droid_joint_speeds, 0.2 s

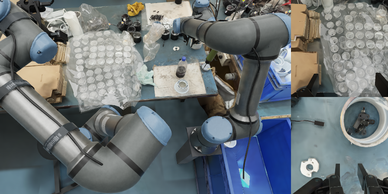R joints -83 -120 -93 -57 90 41, 652 -353 68, 0 0 -100, -57 -82 0, 30. L joints -44 -53 -110 -85 70 41, 373 363 430, 49 0 -87, 0 -100 0, 88. Camera -194 24 961, 46 -3 -89, -9 -100 -1

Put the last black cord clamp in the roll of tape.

[0.40, 0.39, -0.77, 0.36, 0.01, -0.26, 0.67, 0.00, 0.00, 0.00, 0.00, 0.00, 0.00, 0.00]
